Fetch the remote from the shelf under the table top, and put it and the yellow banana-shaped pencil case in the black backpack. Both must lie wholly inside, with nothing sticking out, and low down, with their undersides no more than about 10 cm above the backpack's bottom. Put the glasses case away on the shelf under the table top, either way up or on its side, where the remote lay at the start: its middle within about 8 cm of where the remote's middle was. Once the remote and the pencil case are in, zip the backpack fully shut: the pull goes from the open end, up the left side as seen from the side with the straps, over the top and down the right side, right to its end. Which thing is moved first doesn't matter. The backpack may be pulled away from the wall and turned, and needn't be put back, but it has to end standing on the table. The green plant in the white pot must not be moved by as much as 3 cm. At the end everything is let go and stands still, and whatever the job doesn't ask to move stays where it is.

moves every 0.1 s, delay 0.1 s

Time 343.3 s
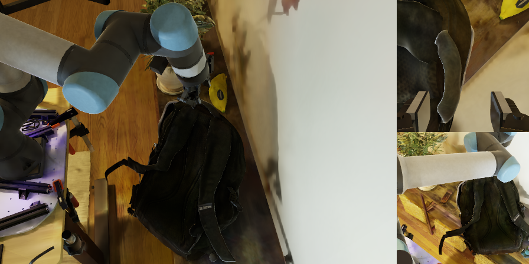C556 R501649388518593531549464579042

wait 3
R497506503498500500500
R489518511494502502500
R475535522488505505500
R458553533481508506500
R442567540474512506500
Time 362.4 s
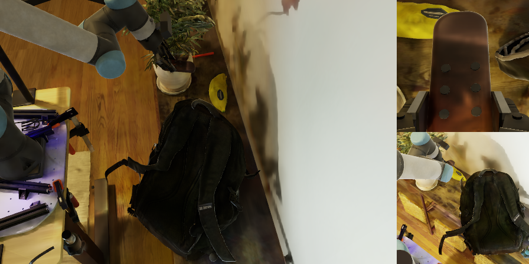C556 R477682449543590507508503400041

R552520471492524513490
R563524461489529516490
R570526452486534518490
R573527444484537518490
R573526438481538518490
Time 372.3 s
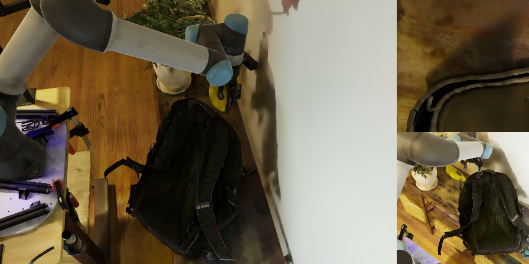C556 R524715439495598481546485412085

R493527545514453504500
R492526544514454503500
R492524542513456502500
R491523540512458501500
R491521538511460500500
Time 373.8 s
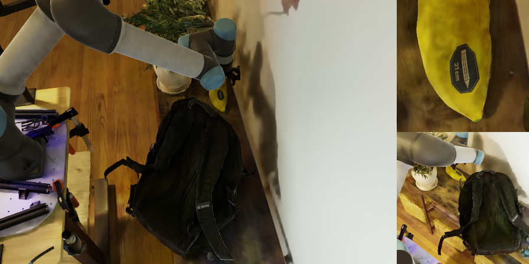C556 R522726467501599510600499495085

R495508501
R495508501
R495507500
R496506500
R498503500
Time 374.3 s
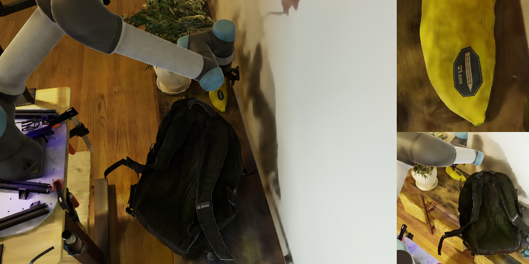C556 R521727468501599510600499496085

hold
hold
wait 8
R502514509502500500500
R503548527505499500500
R502583545508498500500
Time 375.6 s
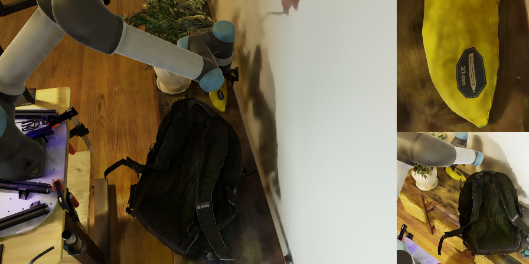C556 R520729468500599511600500496085

R499593549508498500500
R498576540507498500500
R497552527504498500500
R497530515
R498516508
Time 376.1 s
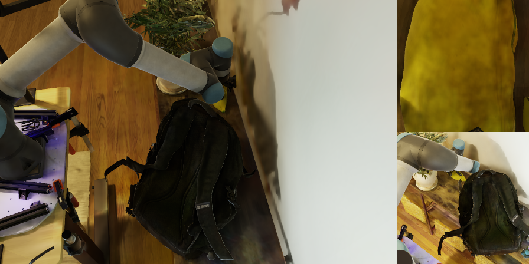C556 R521750479500598517600500498085

R498508504
R499505502
R499503501
hold
hold
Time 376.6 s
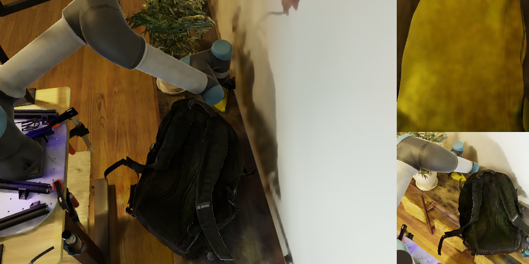C556 R520753481500598518600500499085

hold
hold
R500499499500500500460
R500499499500500500460
R500499499500501500460
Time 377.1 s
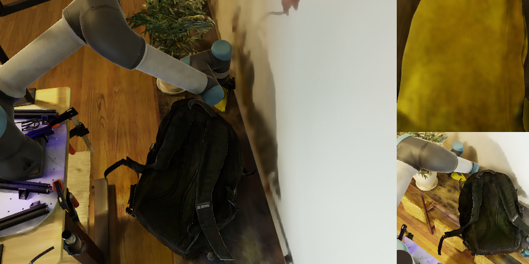C556 R520753481500598518600500499085

hold
R499499499500501500460
R499500499500500500460
R499500499500500500460
R499500499500500500460
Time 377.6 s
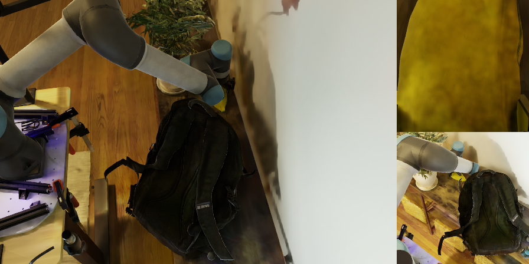C556 R521753481501598518600500499069

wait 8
R501496499500502501490
R502482494500506502490
R504462488500513503490
R505438480500521504490
R505414471500529505490
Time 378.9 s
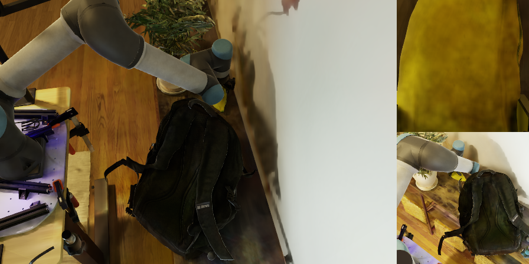C556 R520750479499598518600502494069

R502393463500536507490
R496378456500542508490
R495402464500533506490
R489396460500536507490
R482393457500538507490
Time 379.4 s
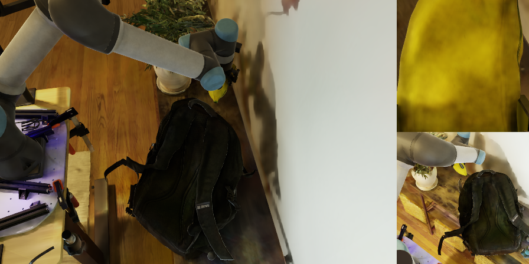C556 R520721469499598518591509460069

R475386453500542508490
R478409462500534506490
R473411462500534506490
R470417463500533506490
R468421464500532506490
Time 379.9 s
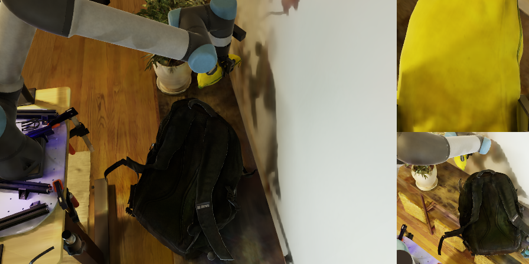C556 R514692456498598518569514429069

R469430468500529505490
R475446475500522504490
R483463484500515502490
R490478491501509501490
R495487496501505500490
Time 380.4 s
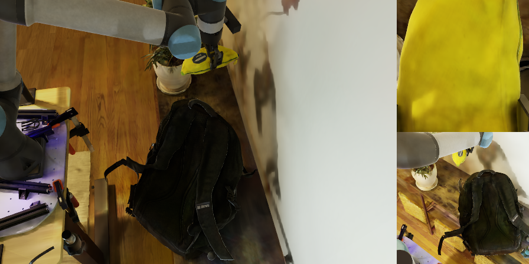C556 R506674447497598518547517413069

R498493499
R499495500
R500496501
R501497501
R501498501
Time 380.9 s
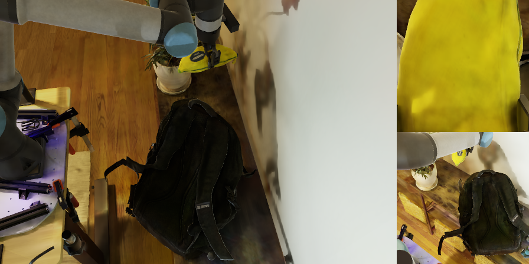C556 R504672446497598519544518412069

hold
R502500499499501500490
R504504495498504501490
R507508490496509503490
R511514483493516504490
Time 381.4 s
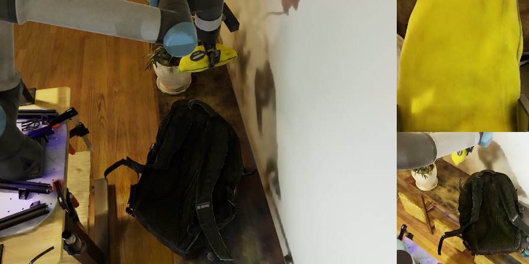C556 R505671446498598518542517411069

R516521475491523506490
R520526468488529507490
R523531462486535508490
R525534456484540508490
R526537452482543507490
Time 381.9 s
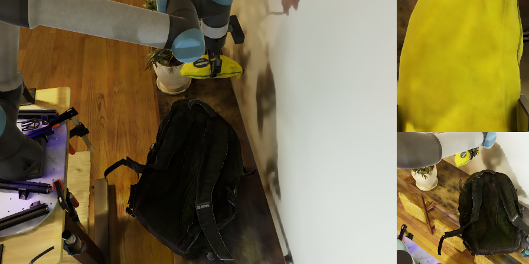C556 R509677439496599510519511402069

R526538449481545507490
R526539447480546505490
R524539446479546504490
R523538447479545503490
R521536448479543502490
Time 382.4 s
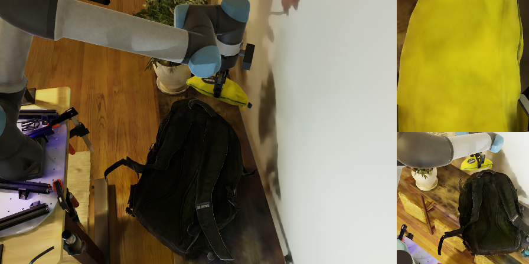C556 R516687424490599494472491404069

R519533452480540501490
R517530456482536500490
R514526462484531499490
R511521468487525499490
R508516476490518499490
